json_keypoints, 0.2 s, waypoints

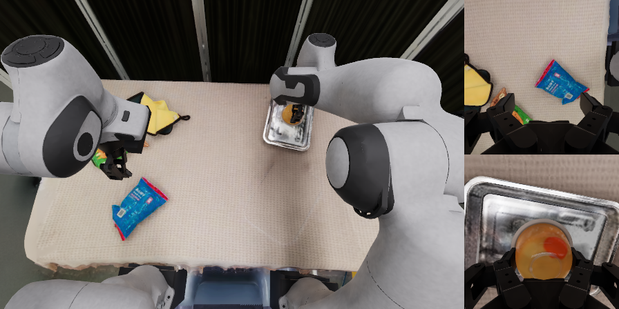R 632 -203 62, -5 0 -100, -100 -2 5, 63. L 324 247 313, -3 0 -100, -100 1 3, 85. Camera 122 -9 874, 37 2 -93, 7 -100 0
{"right": {"points": [637.8, -203.1, 181.5, 673.2, -202.0, 59.5, 590.0, -203.6, 63.8]}, "left": {"points": [328.0, 246.7, 433.0, 271.5, 247.5, 314.9, 376.3, 246.3, 311.3]}}

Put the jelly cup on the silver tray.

{"right": {"points": [655.1, -201.1, 156.6, 668.8, -201.9, 35.4, 625.3, -201.6, 38.3]}}
